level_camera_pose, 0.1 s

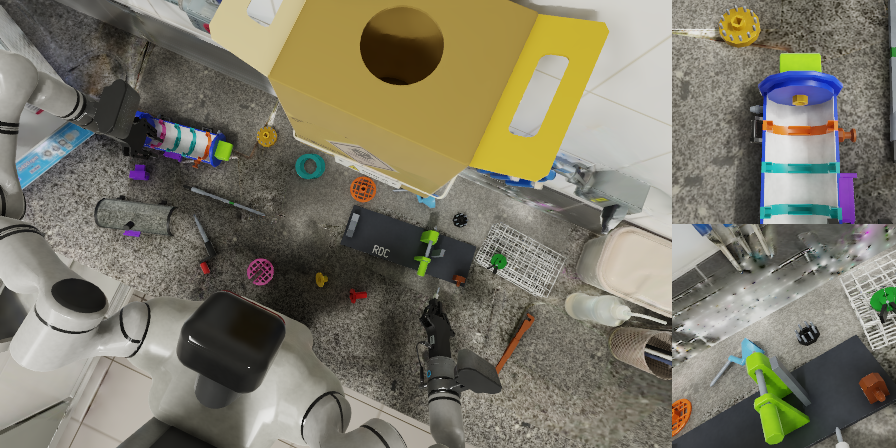R 223 862 -89, 12 65 75, 75 43 -50, 9. L -421 844 272, 25 97 -6, -26 1 -97, 31. Camera 933, 0 99 11, 100 0 0
R556715228512565575575543450009 L395711318525597494474501403031

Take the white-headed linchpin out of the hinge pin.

R552718226520560577581534453000
